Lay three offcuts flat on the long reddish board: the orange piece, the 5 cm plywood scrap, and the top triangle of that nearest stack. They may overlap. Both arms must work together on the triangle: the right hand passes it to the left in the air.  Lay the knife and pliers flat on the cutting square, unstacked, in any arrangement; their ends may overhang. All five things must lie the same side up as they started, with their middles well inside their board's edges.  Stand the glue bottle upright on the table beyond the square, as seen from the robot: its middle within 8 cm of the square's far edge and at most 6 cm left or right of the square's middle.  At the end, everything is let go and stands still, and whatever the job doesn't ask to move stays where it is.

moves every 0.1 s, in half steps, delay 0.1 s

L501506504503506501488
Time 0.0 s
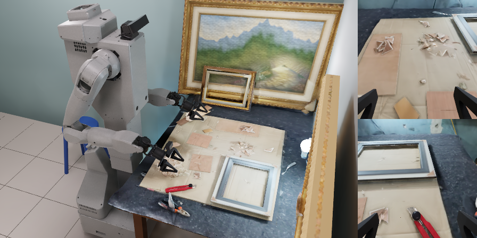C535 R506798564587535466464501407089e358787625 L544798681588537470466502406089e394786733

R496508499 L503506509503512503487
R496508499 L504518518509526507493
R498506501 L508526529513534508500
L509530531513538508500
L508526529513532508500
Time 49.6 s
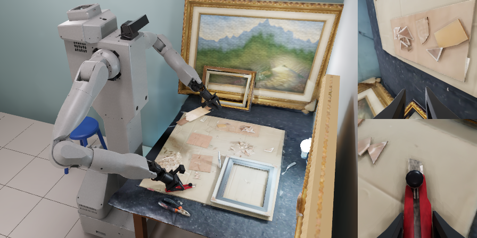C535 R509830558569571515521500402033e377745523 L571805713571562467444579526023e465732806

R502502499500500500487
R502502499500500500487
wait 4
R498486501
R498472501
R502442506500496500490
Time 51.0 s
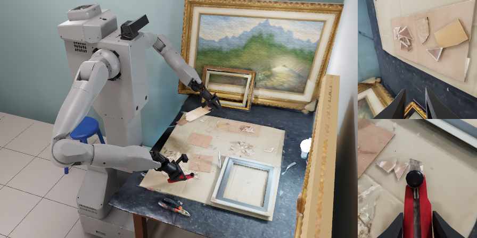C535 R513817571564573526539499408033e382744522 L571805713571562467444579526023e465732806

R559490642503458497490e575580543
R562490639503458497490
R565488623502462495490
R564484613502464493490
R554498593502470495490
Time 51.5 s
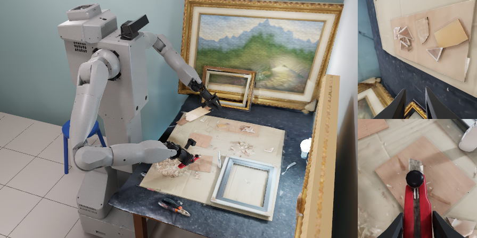C535 R522820602551573547567501426033e398758529 L571805713571562467444579526023e465732806

R548508576501476496490
R531526546501486497490
R519536523501494497490e518526527
R507534508e501520521
R502530499
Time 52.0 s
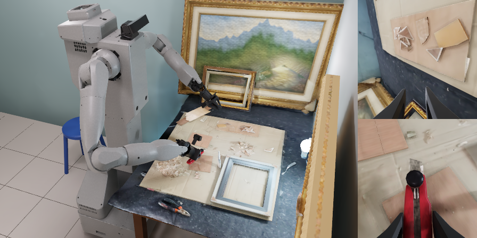C535 R531826615545571553577499436033e412765536 L571805713571562467444579526023e465732806

R495522504
R497512503
R499504504502498499514
R501498504501498497512
R501496504501500497510
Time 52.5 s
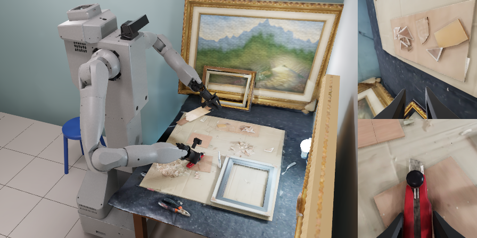C535 R530829615545571554577499436042e411766537 L571805713571562467444579526023e465732806

hold
R499496503
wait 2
R497484499
R496470495
R492440484500504500500
R487422471500508500500
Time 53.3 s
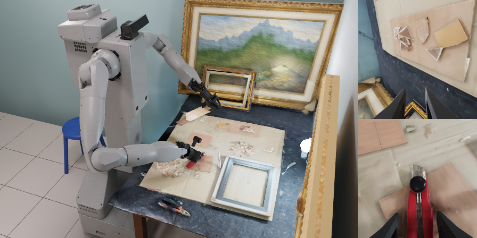C535 R530824615545571554577500436043e408764536 L571805713571562467444579526023e465732806

R471432430499526496524
R453460398499542496524
R427502378500554500514e365474480
R422522390501552502500e373480490
R437522408502544499500e395484497
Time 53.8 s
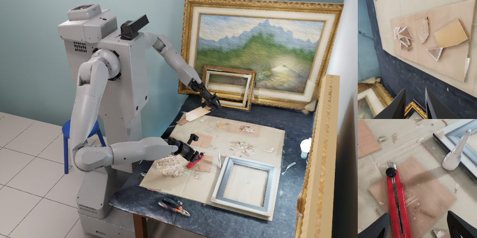C535 R525814594562569538555496417066e393759530 L571805713571562467444579526023e465732806

R441516411504546499500e402480499
R448512421501540497500e419480499
R446516413500540500500e422478500
R453516434500532500500
R454516436502534499500
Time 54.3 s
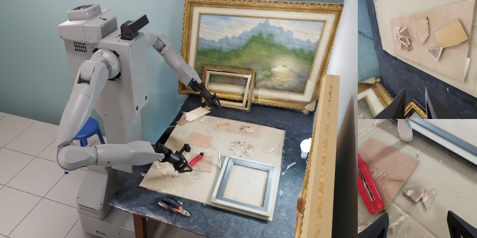C535 R516815576573566517526496404066e377756531 L571805713571562467444579526023e465732806

R463510450502526499500
R459514440502530499500
R469508449501526497500
R463508432501532497500
R469510454502524499500
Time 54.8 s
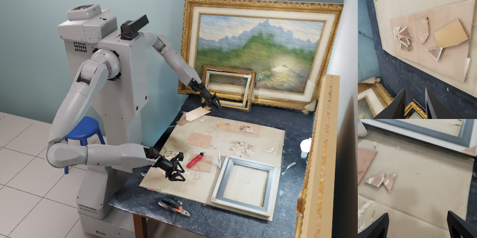C535 R509816561577563498500497400066e367753532 L571805713571562467444579526023e465732806

R458514436502532499500e457496517
R472508453502524499500
R462508431501534497500
R454516425503540497500
R450518418501542497500
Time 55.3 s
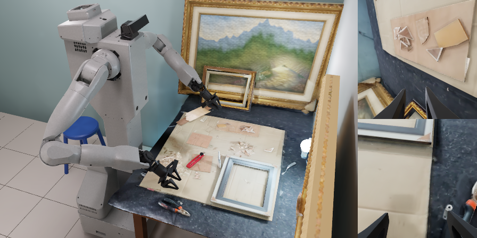C535 R502816544576561476472498404066e359752534 L571805713571562467444579526023e465732806

R455518429502536499500
R465514444504530499500e473518531
R472510453501524497500e477522531
R478512469502518499500
R482512479502514499500
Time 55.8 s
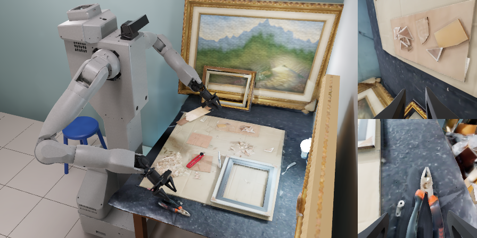C535 R495817529569559459449499414066e354754539 L571805713571562467444579526023e465732806

R492506490502506499500
R497502497
hold
hold
R508508493
R517516488
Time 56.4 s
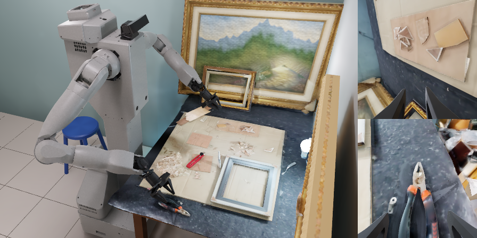C535 R493819528568560457447500415066e354756541 L571805713571562467444579526023e465732806

R532526476
R546530473499502498500
R547528471
R544526474
R528522484
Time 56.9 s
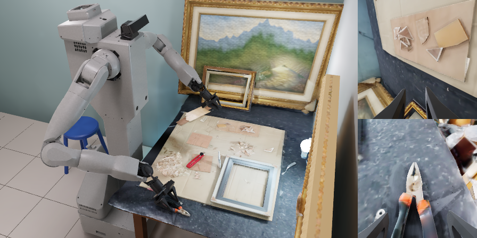C535 R500828522567560456446499416066e359761543 L571805713571562467444579526023e465732806

R517518490
R509514497e507516514
R506512500e505514513
R504506505502500499464
R503502501502500499464
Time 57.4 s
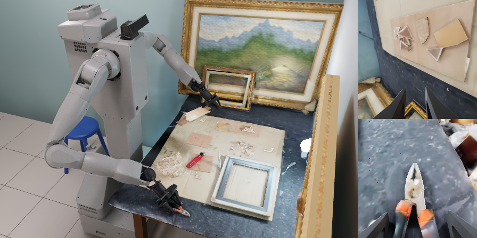C535 R502831521567559456446499416060e362765545 L571805713571562467444579526023e465732806

R501502497501500502477
R499502498501500502481
R499502498501502502481
R501502497500502500481
R499502498
hold
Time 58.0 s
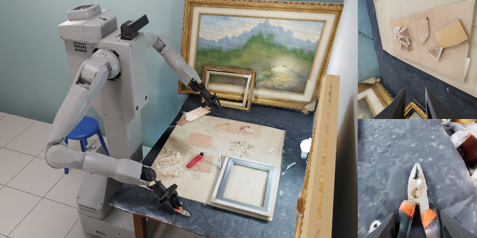C535 R502831521567560456446500416050e362765545 L571805713571562467444579526023e465732806

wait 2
R499486498
R499470498
R503440509500496500490
R514410516497490499490
R537408555497472497490
R552428592499456496490
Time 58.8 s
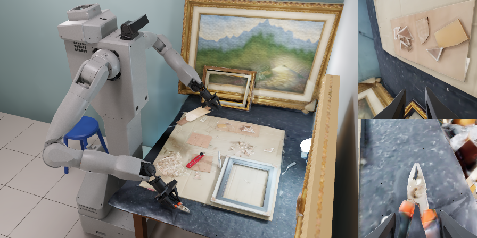C535 R502822525567563461451499413050e362762542 L571805713571562467444579526023e465732806

R569448616498444494490e527490475
R575462622498442494490e541502483
R574470618498444494490
R578464619500444494490
R578462606497446492490
